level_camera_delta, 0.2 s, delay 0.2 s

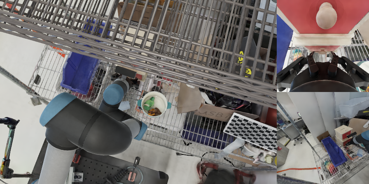R -45 1310 438, 20 82 53, 94 0 -34, 58. Camera 1362, 0 96 27, 100 0 0

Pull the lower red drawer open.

R500499504501500500499
